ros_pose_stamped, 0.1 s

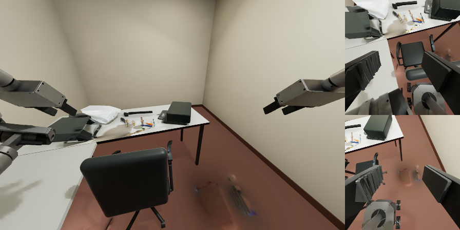R 545 -442 461, 65 3 -76, 0 -100 -4, 72. L 543 459 455, 62 3 -79, 2 -100 -2, 72. Base. Camera 121 0 648, 90 0 -44, 0 -100 0
right_pose: {position: {x: 0.5452, y: -0.4423, z: 0.4612}, orientation: {x: -0.938, y: 0.006, z: -0.345, w: 0.019}}
right_gripper: {position: 0.0720}
left_pose: {position: {x: 0.5427, y: 0.4586, z: 0.4546}, orientation: {x: -0.945, y: -0.007, z: -0.326, w: 0.012}}
left_gripper: {position: 0.0720}
base: {forward: 0.0000, left: 0.0000, turn_left: 0.000}

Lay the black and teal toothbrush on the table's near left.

right_pose: {position: {x: 0.5451, y: -0.4422, z: 0.4611}, orientation: {x: -0.939, y: 0.005, z: -0.345, w: 0.018}}
right_gripper: {position: 0.0712}
left_pose: {position: {x: 0.5428, y: 0.4586, z: 0.4545}, orientation: {x: -0.945, y: -0.007, z: -0.326, w: 0.012}}
base: {forward: 0.0100, left: 0.0003, turn_left: -0.018}
